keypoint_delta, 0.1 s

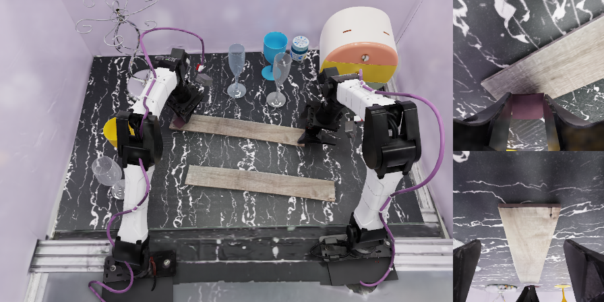R 225 916 570, -14 99 3, -18 1 -98, 91. L -173 927 638, 16 98 14, 75 -3 -66, 36. Camera 962, -3 88 47, 100 3 0

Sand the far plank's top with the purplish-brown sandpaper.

R501525496500502499500497490 L497454470487481590538475539
